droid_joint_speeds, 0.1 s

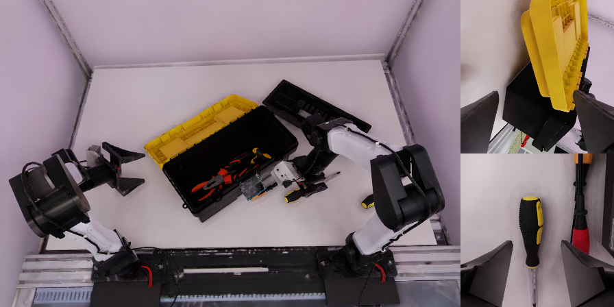R joints 19 91 53 -56 -29 -100, 216 -178 48, -21 43 -88, 88 47 2, 61. L joints 33 93 35 -16 62 -31, 277 297 74, 60 -67 -43, 44 -17 88, 88. Camera -199 -9 956, 51 3 -86, -1 -100 -4

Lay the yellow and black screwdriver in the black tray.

[0.02, 0.07, -0.05, 0.10, 0.03, 0.03, 0.32, 0.00, 0.00, 0.00, 0.00, 0.00, 0.00, 0.01]
